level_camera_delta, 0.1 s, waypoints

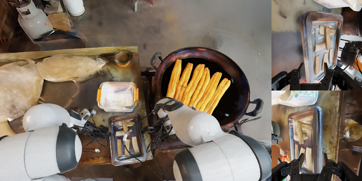R 62 1064 255, -62 78 -7, 77 63 11, 56. L -173 1058 235, 69 71 -15, 73 -68 11, 55. Camera 1148, 0 89 45, 100 0 0

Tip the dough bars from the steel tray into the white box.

R480536497498499498499 L515539493497503503501
